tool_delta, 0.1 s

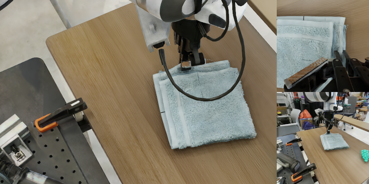R 97 750 512, -1 100 -8, -21 7 98, 9. Camera 811, 0 86 51, 100 0 0

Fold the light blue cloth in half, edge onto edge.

R511473452482497498491
